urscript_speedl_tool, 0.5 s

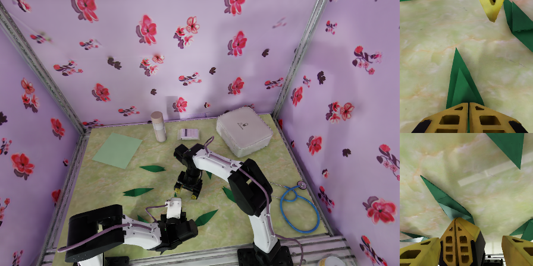R -57 830 346, -24 93 -28, 93 14 -34, 50. L -98 883 306, 2 56 83, 100 0 -2, 0. Camera 902, 0 77 64, 100 0 0

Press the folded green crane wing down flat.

speedl(in_tool([0.004, 0.099, -0.060, -0.07, 0.29, 0.57]), a=5) # right
rq_move(95) # right
speedl(in_tool([0.068, 0.024, -0.058, -0.10, 0.06, -0.14]), a=5) # left
rq_move(255) # left
